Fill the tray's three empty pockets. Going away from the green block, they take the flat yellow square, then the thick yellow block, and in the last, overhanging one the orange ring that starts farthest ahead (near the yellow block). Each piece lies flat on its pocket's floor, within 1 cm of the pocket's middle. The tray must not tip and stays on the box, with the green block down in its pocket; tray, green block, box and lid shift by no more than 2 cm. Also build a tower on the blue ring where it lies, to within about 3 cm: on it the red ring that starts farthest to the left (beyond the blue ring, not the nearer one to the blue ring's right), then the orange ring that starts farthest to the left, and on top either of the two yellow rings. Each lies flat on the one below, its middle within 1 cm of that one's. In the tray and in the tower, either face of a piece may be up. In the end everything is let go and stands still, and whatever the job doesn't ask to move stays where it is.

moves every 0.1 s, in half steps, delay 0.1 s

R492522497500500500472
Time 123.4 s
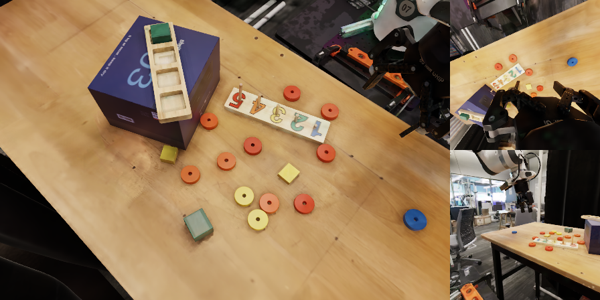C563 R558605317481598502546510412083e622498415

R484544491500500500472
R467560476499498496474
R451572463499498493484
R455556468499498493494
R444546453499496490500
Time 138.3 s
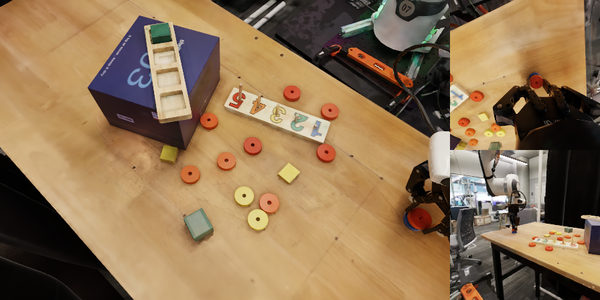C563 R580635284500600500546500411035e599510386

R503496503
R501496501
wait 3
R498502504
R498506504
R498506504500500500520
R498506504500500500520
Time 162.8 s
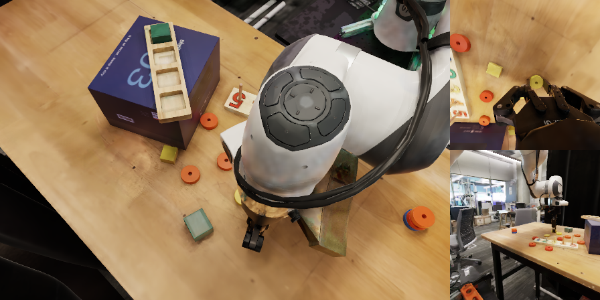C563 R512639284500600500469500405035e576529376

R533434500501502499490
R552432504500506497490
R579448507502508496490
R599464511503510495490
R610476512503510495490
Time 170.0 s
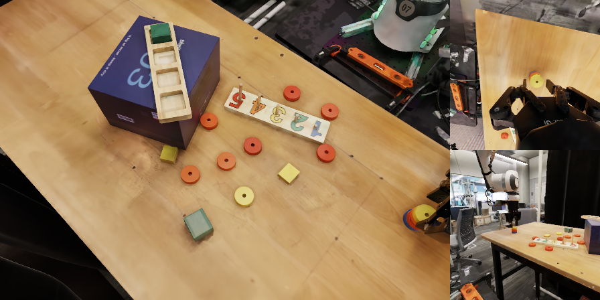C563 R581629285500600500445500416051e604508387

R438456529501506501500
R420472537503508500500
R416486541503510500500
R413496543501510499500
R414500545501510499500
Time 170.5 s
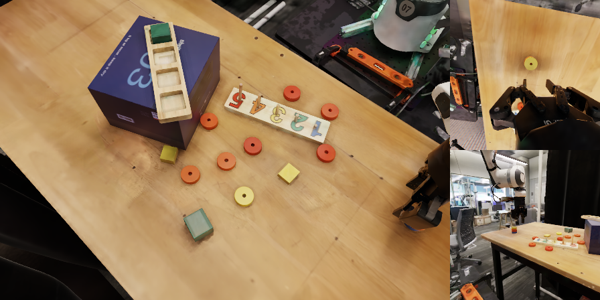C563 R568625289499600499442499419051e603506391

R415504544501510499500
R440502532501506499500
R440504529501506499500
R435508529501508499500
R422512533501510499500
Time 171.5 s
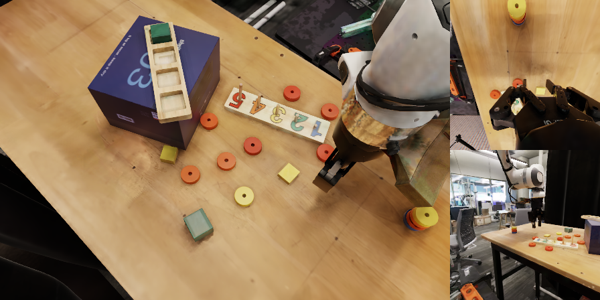C563 R542627303500600501433501426051e597507393

R437512508
R449514503
R456514499497504500500
R460514498
R465510497
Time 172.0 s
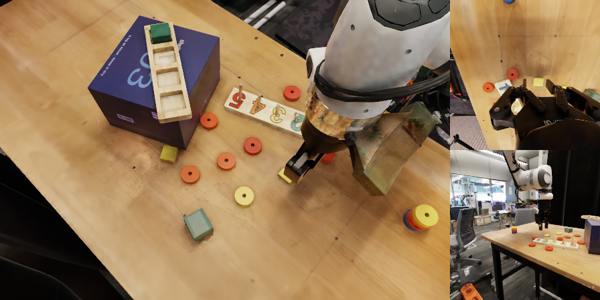C563 R533630306500600501431501427051e593508393

R469508495
R473510494
R476512494
R478516493
R481514493
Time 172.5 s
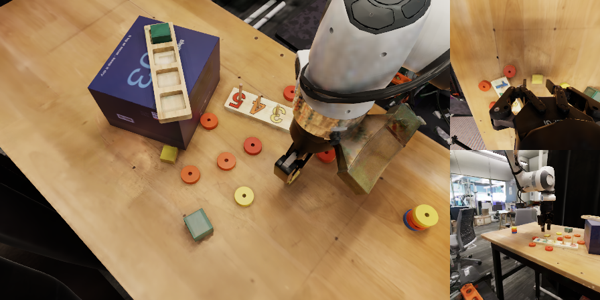C563 R530632307500600501431501428051e591509392

R482510492
R485504492
R485500492
R485498492
R485498492
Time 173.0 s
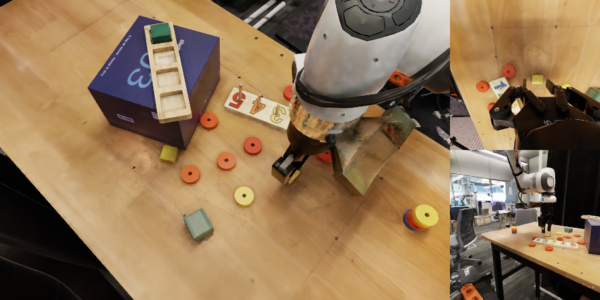C563 R529634307500600501431501428051e590510391

R488500492
R492502494
R496502496
hold
hold
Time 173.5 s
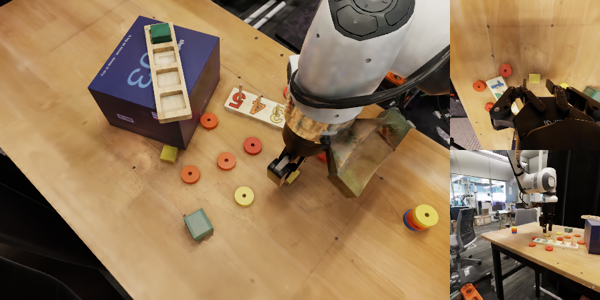C563 R527633306500600500431500428051e590511391

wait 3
R501508501
R501514501
R501520501
R501518501
R503518503
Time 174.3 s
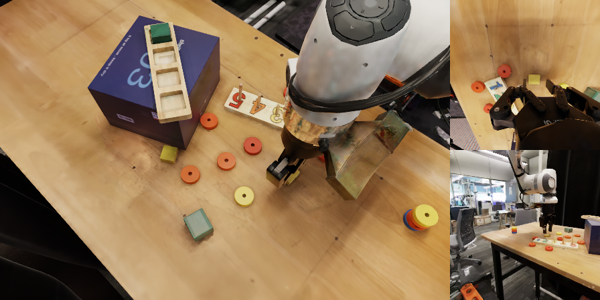C563 R527635306500600500431500428051e589511390

R501518504
R501516504
R501514504
R501514504
R501510504
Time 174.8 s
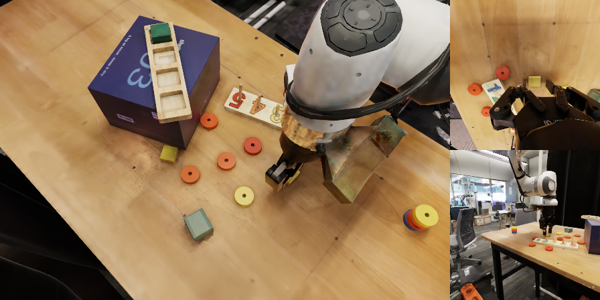C563 R527638306501600499431500428051e588512389

R501506504
R503504506
R503502506
R503502506
R503502506
R503500506
R501500504
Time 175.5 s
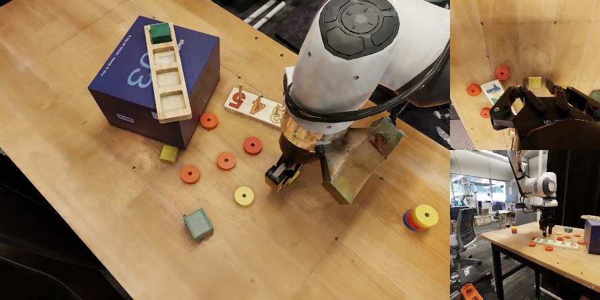C563 R527639306501600499431500428051e588513389

R500498503
R500496503
R500496503
R500496503
R500496503
R500496503501500501460
R500496503501500501460
R501496501501500501460
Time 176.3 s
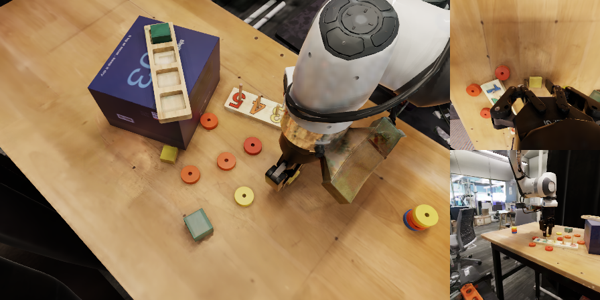C563 R527639306501600500431500428043e588513389

R501498501501500501462
R501498501500502500470
R501500501501502499470
R501500501501502499470
hold
hold
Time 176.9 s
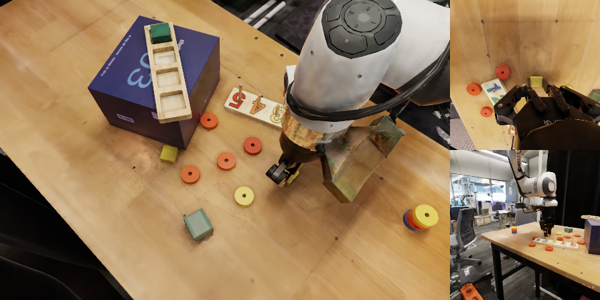C563 R527639306500600500431500428031e588512389

hold
hold
R496468504501502499490
R490436509501504499490
R472410520500510500490
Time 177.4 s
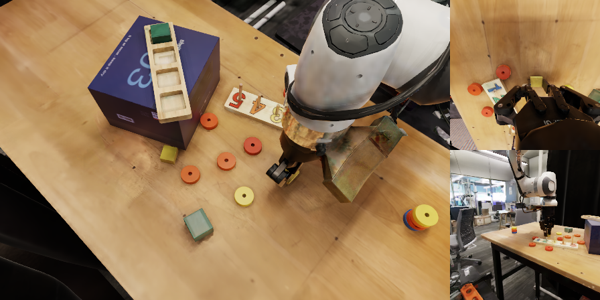C563 R527637307500600500430500428031e589512390

R457398527499516499490
R434400546499524499490
R416406559497528497490
R404414567496530496490
R400418568495532494490
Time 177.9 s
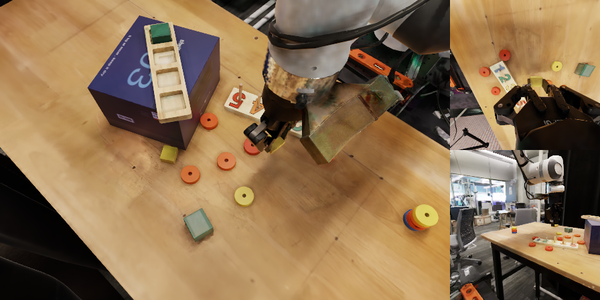C563 R516620316497600502422499437031e592507396

R400420565495532494490
R402420561495532494490
R402420558495532494490
R401420557493532493490
R408434550493528493490
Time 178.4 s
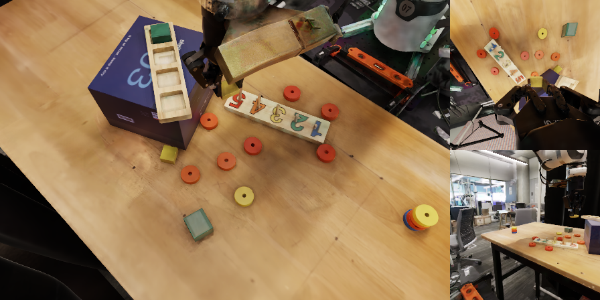C563 R497604332498600502411499455031e590506401

R414452542495524494490
R417468534495522494490
R440488511495516494490
R437504511495514494490
R436512512495514494490
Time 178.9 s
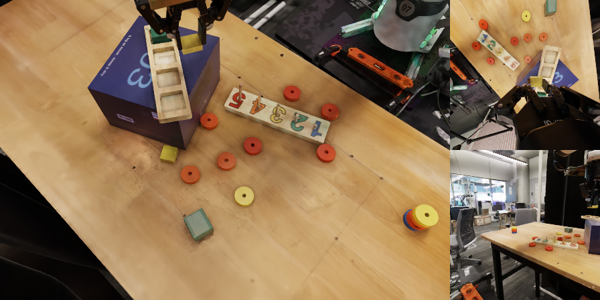C563 R483593343498600502405498468031e587507403

R437514514495514494490
R441522512495514494490
R450528507492512494490
R459530502492510494490
R468532494493506495490
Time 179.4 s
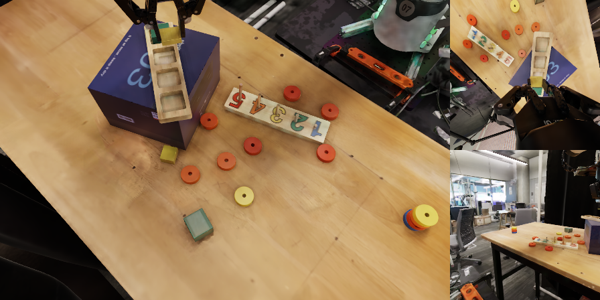C563 R475595349498600502403499476031e582510402

R474530489493502495490
R477530483495502497490
R478530482493500498490
R477530483493500498490
R475530484492500500490
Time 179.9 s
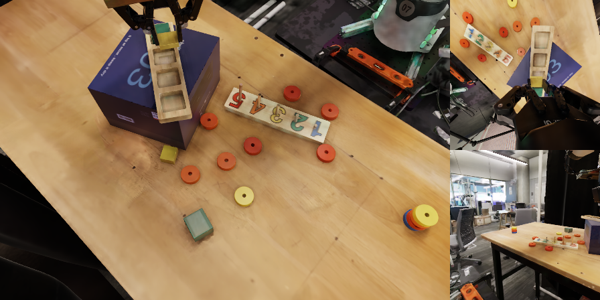C563 R474599351500600503403501478031e580511402

R475526484492500500490
R477522486492500500490
R478518485492500500490
R480514483492500500490
R480512483492500500490
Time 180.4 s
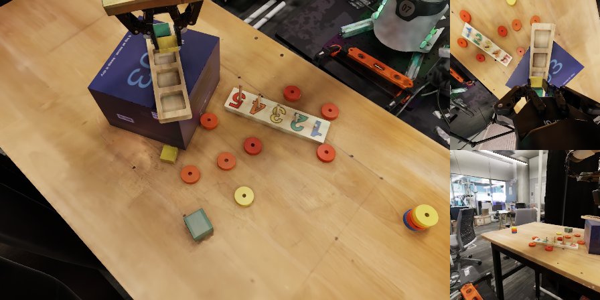C563 R473601350500600503402501478031e579512401

R482510486493500501490
R485508489
R493504493
R499500493
R502498496
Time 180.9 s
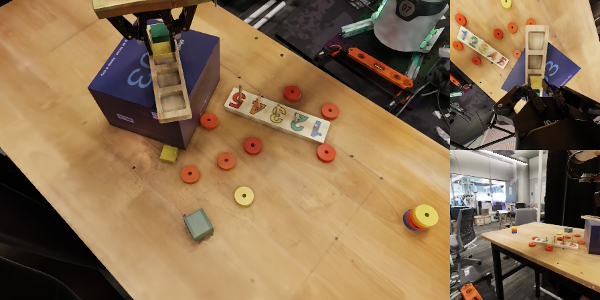C563 R470603349500600500402500479031e577513401

R503498497
R503498500
R503500503
R503500503
R503500503
R503500503
R504500502
R504500502
R504500502
R503504503
R503510506
R501516507
R501516507
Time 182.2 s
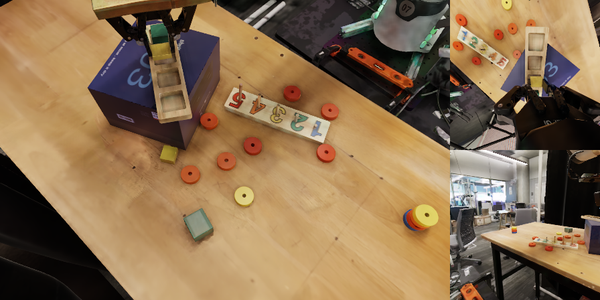C563 R470603348500600499402500478031e577514401

R500518506
R500518503
R499514501
R499512501
R499508501
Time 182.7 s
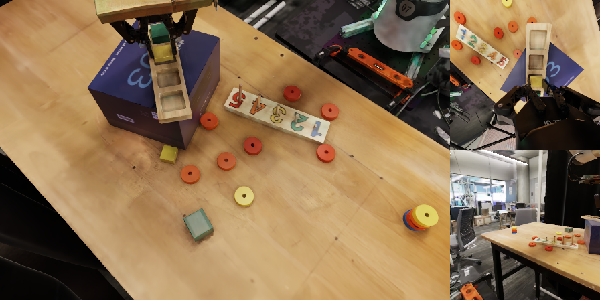C563 R471605349500600499402500478031e577514401

R499506501
R499506501
R499506501
R500506500
hold
hold
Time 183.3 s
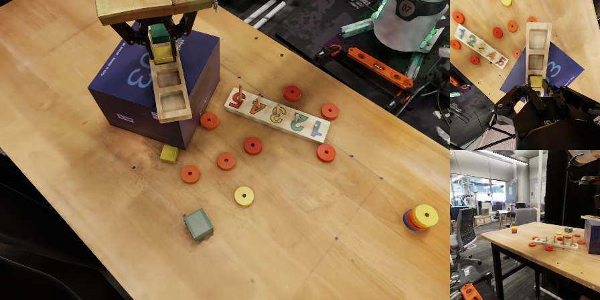C563 R470606349500600499402500478031e576514401

hold
hold
hold
R500498500500498500514
R500498500500498500514
R500498500500498500514
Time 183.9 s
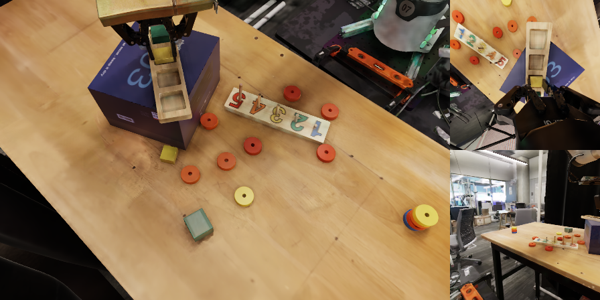C563 R470606349500600499402500478034e576514401

R500498500500500500507
hold
hold
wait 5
R502476496500500500511
R502454490500500500511
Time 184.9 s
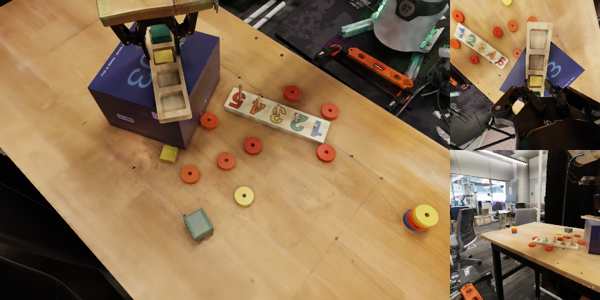C563 R470606349500600499403500477045e577514401

R507444475501500499508
R516440461
R525456438
R528472421
R525488426504504496500
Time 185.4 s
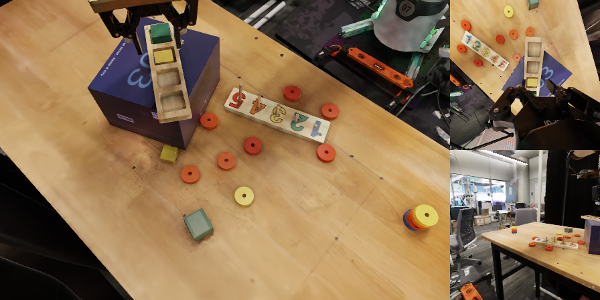C563 R471597343499600498403498476055e577514400

R521502422504506496500
R517514420504506496500
R516520413506506497500
R509518435506506497500
R509524435506506497500
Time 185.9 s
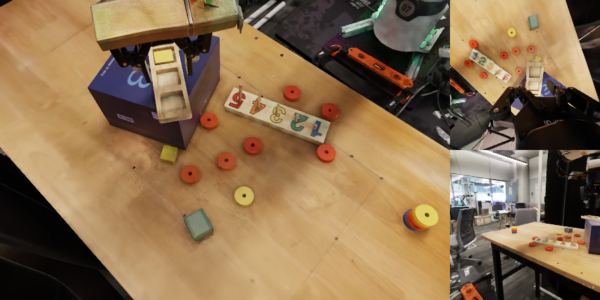C563 R477597327499600497403499476055e577516395

R509528433506506497500
R513534424507506499500
R509528441507504499500
R507538442507504499500
R504548445507504499500
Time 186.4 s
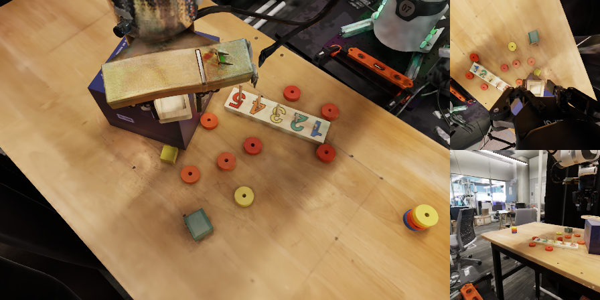C563 R480602314500600496403499477055e575520389

R503566452507506499500
R501582456508506500500
R495594470507506502500
R488594481505504503500
R486586491505504503500
